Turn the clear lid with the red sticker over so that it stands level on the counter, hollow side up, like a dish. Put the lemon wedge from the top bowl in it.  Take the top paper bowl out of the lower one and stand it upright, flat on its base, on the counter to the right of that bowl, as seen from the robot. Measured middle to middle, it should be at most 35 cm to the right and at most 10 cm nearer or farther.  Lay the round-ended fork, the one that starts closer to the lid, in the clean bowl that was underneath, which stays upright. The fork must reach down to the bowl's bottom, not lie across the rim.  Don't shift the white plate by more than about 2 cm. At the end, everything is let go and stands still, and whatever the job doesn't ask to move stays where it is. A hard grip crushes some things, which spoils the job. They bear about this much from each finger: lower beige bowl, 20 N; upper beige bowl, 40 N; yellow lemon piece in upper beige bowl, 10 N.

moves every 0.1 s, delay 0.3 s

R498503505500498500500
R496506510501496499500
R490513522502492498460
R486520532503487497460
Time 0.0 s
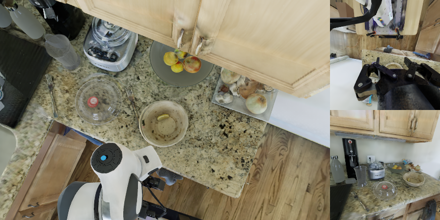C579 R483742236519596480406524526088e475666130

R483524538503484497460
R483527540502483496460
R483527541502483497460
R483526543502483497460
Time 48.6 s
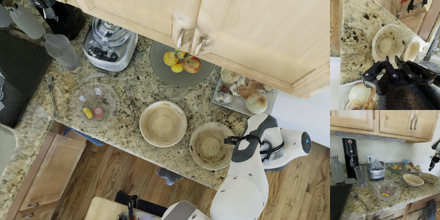C579 R562801275452587507413451508028e518677204

R452496510500495492500
R452497510499495492500
R453497510499494492500
R454497511500494492500
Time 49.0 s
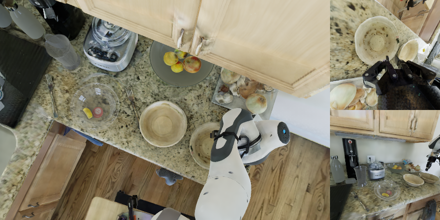C579 R548800281457590506410456504028e512673202

R455498511500495493500
R455498512500495493500
R455498511500495492500
R456498512500495492500
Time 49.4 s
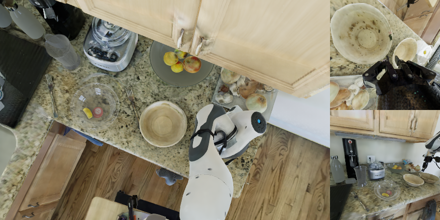C579 R534801286462593504407462500028e506671201

R455498512500495492500
R456498513500495493500
R456498513500494493500
R457498513500494492500
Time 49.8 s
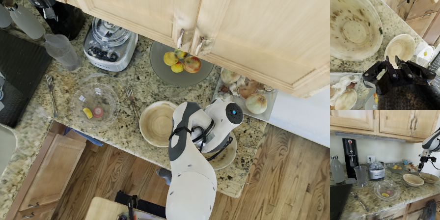C579 R520801292468595502405468496028e501670202

R457499514500495492500
R457499515500495492500
R457500517500495493500
R458501518500495493500
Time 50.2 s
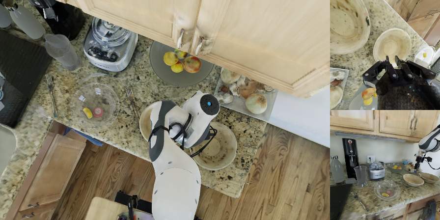C579 R506802297474596501404474491028e497670202

R459503521500495493500
R459506523500494492500
R459508524500494492500
R460514524500494492500
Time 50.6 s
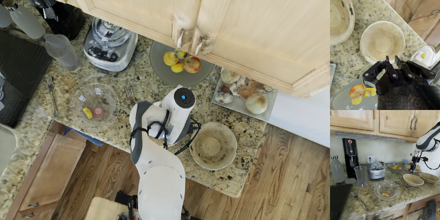C579 R492801301480598500403480487028e492670203

R460518524500494492500
R463522523500494491500
R474518519500496493500
R480520517500496494500
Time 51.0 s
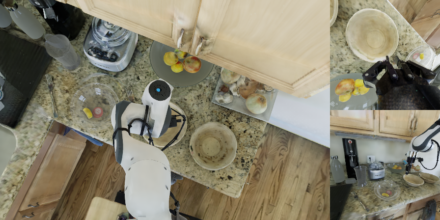C579 R479803306486599500403486481028e488673207

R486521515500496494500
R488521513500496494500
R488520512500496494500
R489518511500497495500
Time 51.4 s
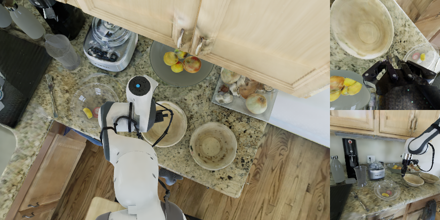C579 R470808310492600500403492477028e484677212

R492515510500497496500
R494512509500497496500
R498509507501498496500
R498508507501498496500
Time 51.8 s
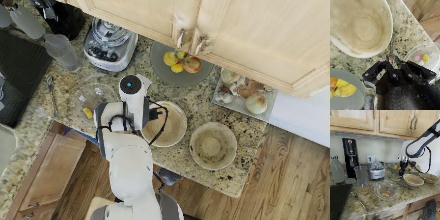C579 R466813312496600499403495475028e481680216

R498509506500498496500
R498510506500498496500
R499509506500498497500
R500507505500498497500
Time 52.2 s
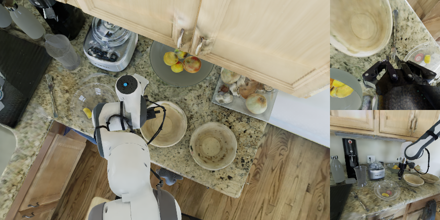C579 R464815314497600500404497473028e480682217

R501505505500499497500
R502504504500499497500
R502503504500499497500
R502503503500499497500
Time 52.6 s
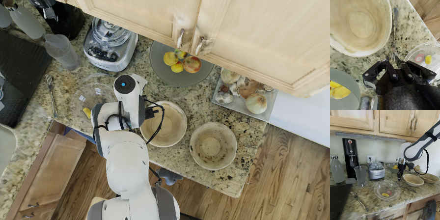C579 R463817314498600499404498473028e479683219

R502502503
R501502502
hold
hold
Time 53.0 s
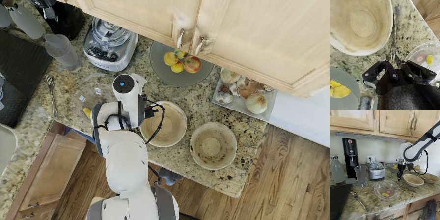C579 R463817315499600500404499472028e479684219

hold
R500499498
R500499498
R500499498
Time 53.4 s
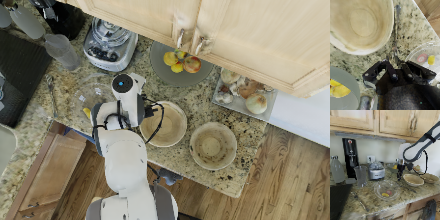C579 R464818315501600500404501472028e478684220

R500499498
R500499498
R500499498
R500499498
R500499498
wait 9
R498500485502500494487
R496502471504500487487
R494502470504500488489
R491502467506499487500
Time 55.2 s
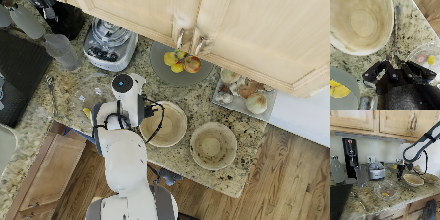C579 R464818315501600500404501472027e478684219

R494502469507499488500
R498502471507499489500
R499502477506500492500
R500504482505500494500
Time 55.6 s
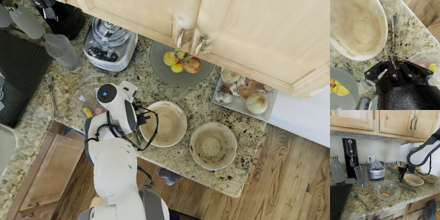C579 R462819307515599501405515472015e473681215

R502505487504499496500
R502507490504499497500
R501508492504499498500
R500507493504499498500
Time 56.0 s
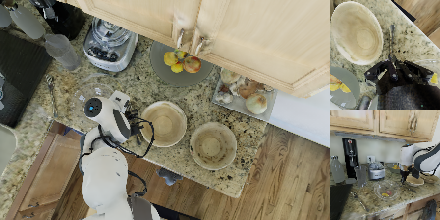C579 R461820300526596505408527473015e468679211

R499508496503499499500
R499510499
R500510502
R500509503502498501500
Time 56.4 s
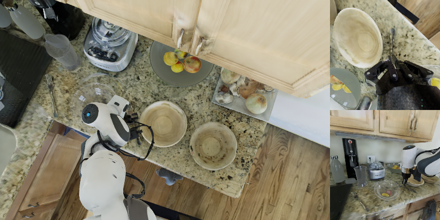C579 R462821297530595506409531473015e467679210

R499508504502498501500
R498508504502498501500
R498508504502498502500
R498508504502498502500
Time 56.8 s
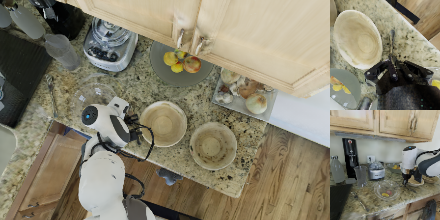C579 R463822296531595506409532474015e466679210

R499507503
R499505502
R500502501
hold
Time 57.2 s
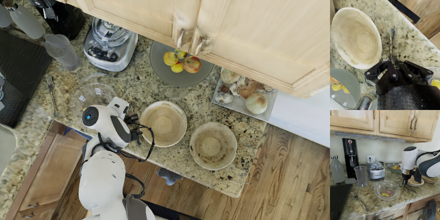C579 R463823296530595508409531473015e466679210

hold
hold
hold
hold
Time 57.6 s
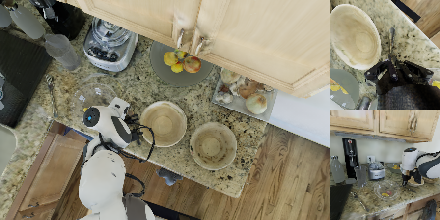C579 R462825297530595509409531473015e466680211

hold
hold
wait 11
R501503499
R502506500
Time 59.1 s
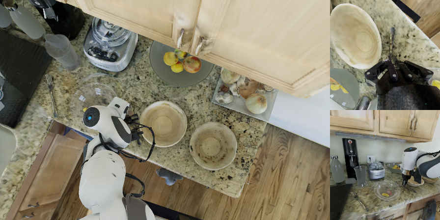C579 R462824297529595509409531472015e466680211

R502507500
R502509500
R503511501
R503512502
R503513503
R502513504
R501512504
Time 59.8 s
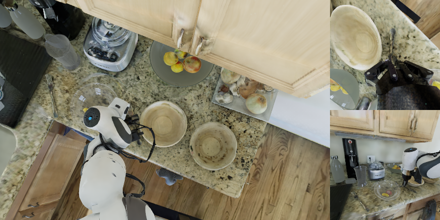C579 R463825296530595508409531472015e466680211

R501511504
R501510505
R501509505
R501508505
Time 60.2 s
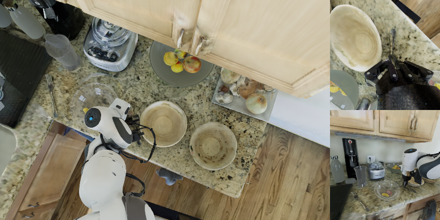C579 R463826296530595508409531472015e466681211

R501508505
R501507505
R501505504501501500485
R500503504500501500485
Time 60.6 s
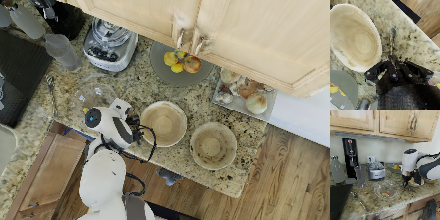C579 R464827296530595508409531472015e465681212

R499501503500501500488
R498500502500501500494
R498500500500500500494
R498500499500500500494
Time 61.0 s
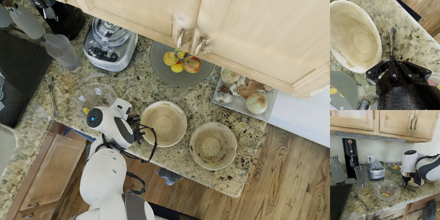C579 R464828297529595509409531472006e465682213

R499500498
R499500498
R499500498
R499500498
R499500498
R499500498
R499500498
R500500498
R500500498
R500500498
R500500498
R500500498
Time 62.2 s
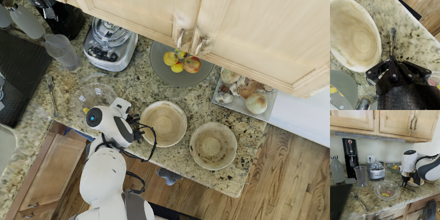C579 R464828298529595509409531472006e465682213

R500500498
R501500498
R501488498
R501476498
R504454497498501500494
R508434496
R522431492493502503494
R535436486489501506494
R544455481485502508494
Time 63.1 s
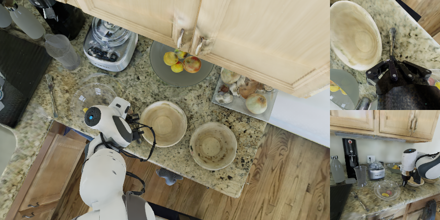C579 R463824298530595509409531473006e467680211

R548471479483502509494
R546482478483502509494
R542491480481501510494
R539495483481501510494
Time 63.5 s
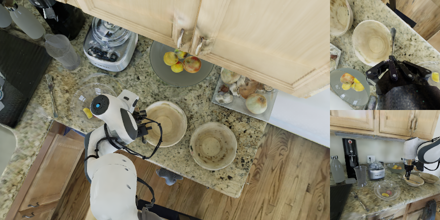C579 R474808296527596498407526474006e475673205

R537503487479500509494
R536512491478500508494
R528526496479499507494
R520538500482498506494
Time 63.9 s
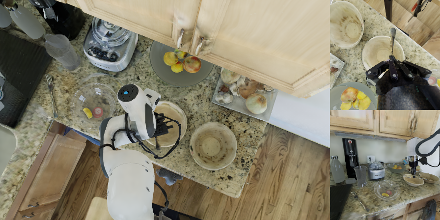C579 R489806288520596479404514474006e481672205

R512538504486498505494
R504532506491498504494
R499523508495499504494
R496512508497499504494
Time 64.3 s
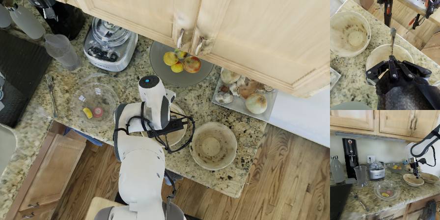C579 R500812284516591461404505473006e484678214

R495505507499499504494
R495502509500499504494
R495502508500499504494
R496502507500499504494
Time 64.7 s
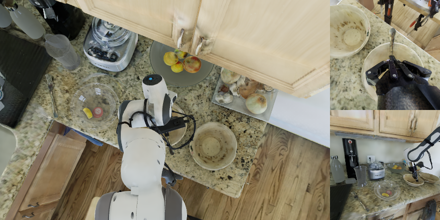C579 R501820283516588456404503472006e483684220

R496501507500499504494
R496501507500500504494
R496501507500500504494
R498501506500500503524
R499501503500500502524
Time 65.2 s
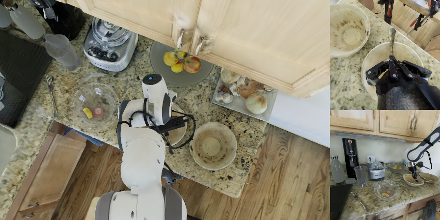C579 R501820284516588456404503472006e483685221

R500500501499500500523
R501499500499500500513
R501498499
R501498499
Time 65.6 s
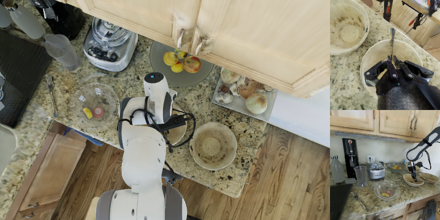C579 R500821286513589456404500472021e484686222

R501498498
R501499498
hold
hold
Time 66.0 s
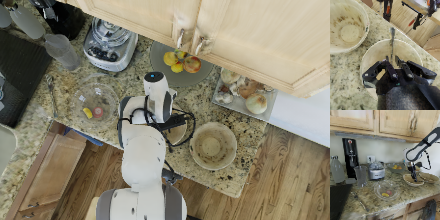C579 R500821286513589455404500472030e484686222

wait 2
R501490499504500501500
R500482500509500502500
R498465502517500504540
R496451503523499507540
R493441503527499508540
R491435502529500509540
R489440501528500509537
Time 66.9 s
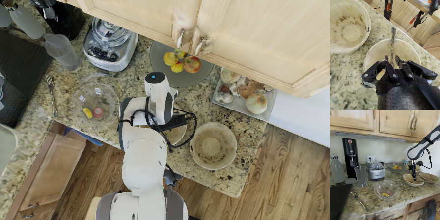C579 R500816288512592462404501472037e485682218

R488447500525499508528
R491465497518499505519
R493481495511499503509
R494494495507499502500
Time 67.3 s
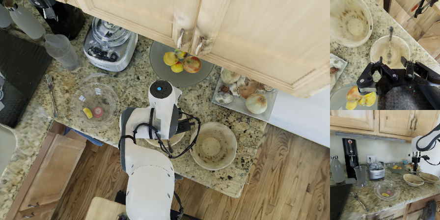C579 R499799293504599487404500472074e488669202

R496500498505499501500
R496502500504499501500
R497501500503499501500
R497499500
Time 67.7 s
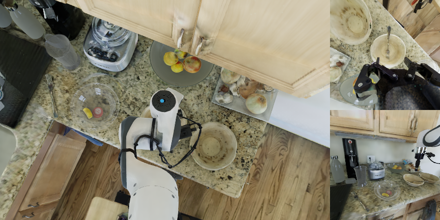C579 R497792292501600497404500472088e490664192

R498498500
R499497500
R499498500
hold
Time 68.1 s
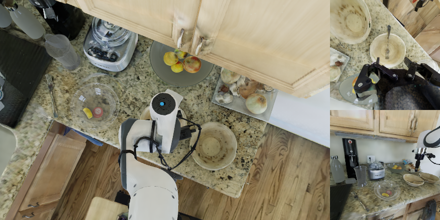C579 R497793292500600499404500472088e490664192

hold
hold
hold
hold
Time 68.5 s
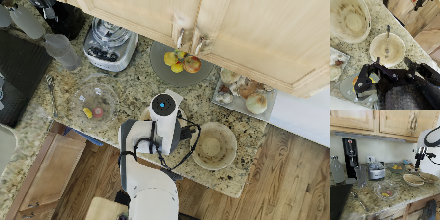C579 R496792292500600500404500471088e490664191

hold
hold
hold
hold
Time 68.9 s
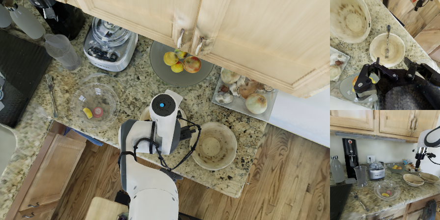C579 R496792292500600500404500472088e490664191

hold
hold
hold
hold
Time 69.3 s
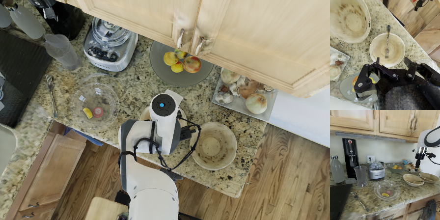C579 R496792292500600500404500472088e490664191

hold
hold
hold
hold
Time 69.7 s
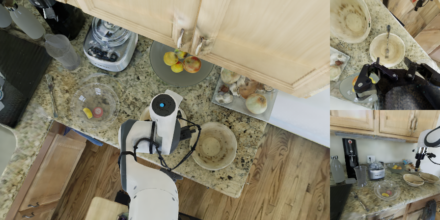C579 R496792292500600500404500472088e490664191

done
